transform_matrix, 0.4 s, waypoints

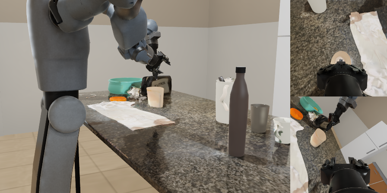R 439 -109 228, 79 52 -34, 56 -37 74, 44. L 533 153 149, -5 -38 -93, -100 8 2, 2. Camera -231 -1257 331, 44 88 -17, 90 -44 0
right matrix: -0.260 0.562 0.785 0.439 0.774 -0.365 0.517 -0.109 0.577 0.742 -0.340 0.228; gripper: 0.044
left matrix: -0.067 -0.996 -0.052 0.533 -0.923 0.081 -0.375 0.153 0.378 0.023 -0.925 0.149; gripper: 0.002

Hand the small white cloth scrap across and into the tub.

right matrix: -0.262 0.562 0.785 0.439 0.774 -0.364 0.519 -0.109 0.577 0.743 -0.340 0.228; gripper: 0.045
left matrix: -0.221 -0.974 -0.057 0.540 -0.940 0.228 -0.253 0.189 0.259 -0.002 -0.966 0.139; gripper: 0.000
